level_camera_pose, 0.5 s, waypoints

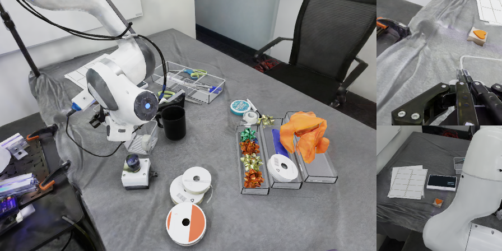R -336 507 632, -64 50 57, 59 -15 79, 3. Camera 611, -4 68 74, 100 6 0
R416627408436550557559485579003

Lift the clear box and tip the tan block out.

R417632407435550557560488579000
